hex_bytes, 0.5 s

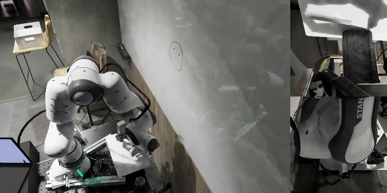R -143 999 770, -52 54 66, -80 -5 -60, 83. Camera 1107, 0 67 74, 100 0 0

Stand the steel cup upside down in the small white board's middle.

81480C60E80C82D820000
